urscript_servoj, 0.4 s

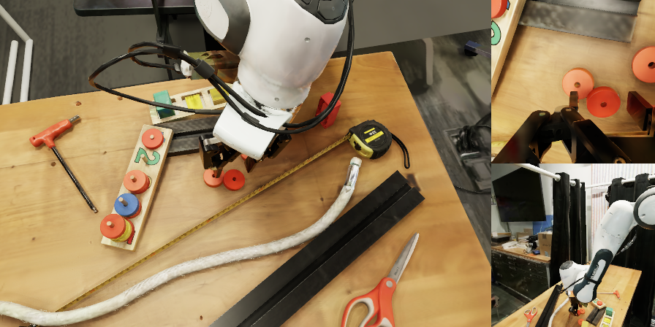R joints 13 37 -3 -115 -27 150 16, 588 73 36, 5 -26 -96, -30 92 -26, 49. Camera 869 92 601, -46 0 -89, 0 100 0
servoj([0.2321, 0.6521, -0.0560, -2.0055, -0.4626, 2.6170, 0.2750])
rq_move(100)

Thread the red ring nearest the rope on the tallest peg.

servoj([0.2085, 0.7032, -0.0392, -1.9666, -0.4545, 2.6516, 0.2355])
rq_move(97)
